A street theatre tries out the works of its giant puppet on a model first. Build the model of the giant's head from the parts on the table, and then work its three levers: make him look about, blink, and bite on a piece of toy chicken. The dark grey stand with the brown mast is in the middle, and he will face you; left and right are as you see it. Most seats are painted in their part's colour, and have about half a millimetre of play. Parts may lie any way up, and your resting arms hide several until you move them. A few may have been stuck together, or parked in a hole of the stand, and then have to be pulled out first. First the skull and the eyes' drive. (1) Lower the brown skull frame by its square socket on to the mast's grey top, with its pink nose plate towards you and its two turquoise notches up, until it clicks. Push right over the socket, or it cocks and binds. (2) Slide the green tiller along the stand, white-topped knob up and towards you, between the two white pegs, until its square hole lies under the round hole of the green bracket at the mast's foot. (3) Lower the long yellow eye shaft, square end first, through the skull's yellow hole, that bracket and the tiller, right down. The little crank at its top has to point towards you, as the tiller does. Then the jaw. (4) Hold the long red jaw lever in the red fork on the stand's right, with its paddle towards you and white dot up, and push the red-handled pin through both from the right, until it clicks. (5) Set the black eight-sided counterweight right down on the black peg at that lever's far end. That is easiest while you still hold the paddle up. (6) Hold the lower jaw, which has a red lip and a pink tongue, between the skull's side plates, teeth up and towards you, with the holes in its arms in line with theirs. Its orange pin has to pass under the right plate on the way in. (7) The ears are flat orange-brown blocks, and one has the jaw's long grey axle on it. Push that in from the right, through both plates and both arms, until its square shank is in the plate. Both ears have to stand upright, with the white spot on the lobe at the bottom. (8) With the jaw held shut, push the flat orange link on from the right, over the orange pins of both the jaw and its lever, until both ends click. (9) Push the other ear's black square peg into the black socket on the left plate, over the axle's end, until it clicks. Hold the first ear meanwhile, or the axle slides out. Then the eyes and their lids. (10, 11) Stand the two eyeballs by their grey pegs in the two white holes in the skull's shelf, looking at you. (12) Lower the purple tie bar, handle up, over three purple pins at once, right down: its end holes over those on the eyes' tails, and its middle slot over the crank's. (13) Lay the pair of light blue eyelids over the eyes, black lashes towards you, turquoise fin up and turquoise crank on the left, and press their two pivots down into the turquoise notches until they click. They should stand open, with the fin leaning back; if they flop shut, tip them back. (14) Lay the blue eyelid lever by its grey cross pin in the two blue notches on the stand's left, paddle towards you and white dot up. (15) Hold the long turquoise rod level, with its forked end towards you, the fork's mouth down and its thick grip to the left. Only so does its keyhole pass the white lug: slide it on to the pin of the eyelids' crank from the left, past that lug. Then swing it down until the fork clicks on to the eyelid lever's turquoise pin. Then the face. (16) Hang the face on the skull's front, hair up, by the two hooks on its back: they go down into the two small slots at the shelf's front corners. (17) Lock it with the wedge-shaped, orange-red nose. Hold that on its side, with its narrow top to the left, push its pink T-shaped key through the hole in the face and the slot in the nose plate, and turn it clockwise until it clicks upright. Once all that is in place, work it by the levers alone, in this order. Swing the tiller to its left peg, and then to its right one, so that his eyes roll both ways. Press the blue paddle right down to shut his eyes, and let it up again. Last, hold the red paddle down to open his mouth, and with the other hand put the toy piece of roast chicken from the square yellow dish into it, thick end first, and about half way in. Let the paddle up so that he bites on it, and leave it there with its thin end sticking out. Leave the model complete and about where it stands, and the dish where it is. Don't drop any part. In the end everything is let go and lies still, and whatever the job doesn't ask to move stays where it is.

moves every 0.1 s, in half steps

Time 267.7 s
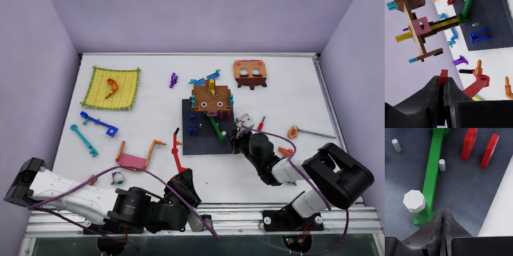C561 R532726372453531583587500549000 L496691321563541566468591473007

R487478522508502506500
R488474521508502506500
R490476520508502506500
R490476520508502506500
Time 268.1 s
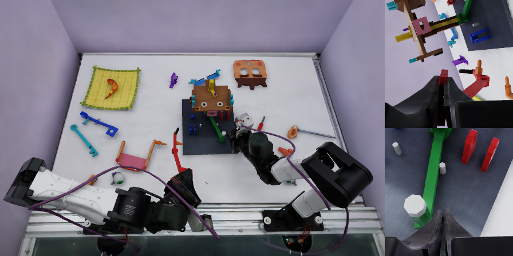C561 R531725373453529583587501549000 L496691321563541566468591473007

R491482516508502504500
R495490510
R499496504
hold
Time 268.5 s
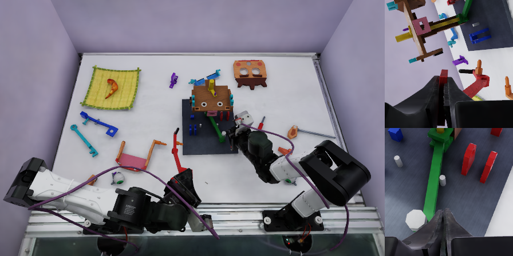C561 R530724375453526585588501548000 L496691321563541566468591473007

hold
hold
R502502499499510498500
R504502499498520501500
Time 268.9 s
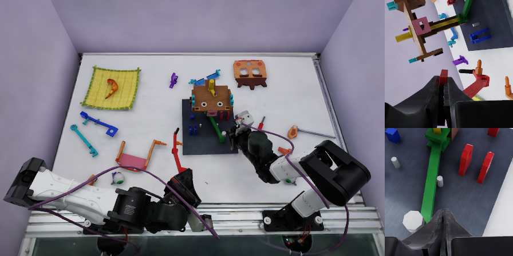C561 R531723376456526586589500546000 L496691321563541566468591473007

R496502495498524501500
R493506492496524501500
R493512492496524499500
R495514491493524498500
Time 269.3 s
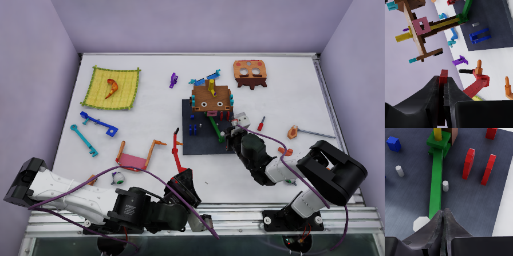C561 R528722375463524590592500538000 L496691321563541566468591473007

R494516489493524498500
R493516487493524498500
R496520489492524496500
R498524488492524494500
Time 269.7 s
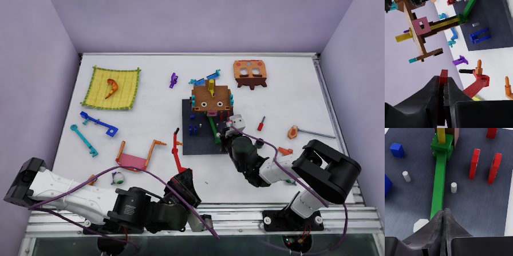C561 R524721374471523593595502530000 L496691321563541566468591473007

R496524489492524494500
R493522487492522494500
R493522487492522494500
R498522488492520494500
